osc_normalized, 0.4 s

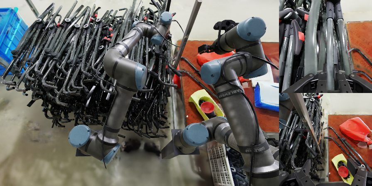R 372 -370 626, 49 -2 -87, -2 -100 1, 88. L 774 -203 326, 38 -10 -92, -12 -99 5, 20. Camera -181 7 1240, 46 -2 -89, -1 -100 1

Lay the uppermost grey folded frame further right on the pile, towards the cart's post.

[0.000, 0.000, 0.000, 0.000, 0.000, 0.000, -1.00, -0.001, -0.001, -0.046, -0.041, -0.001, -0.001, 1.00]
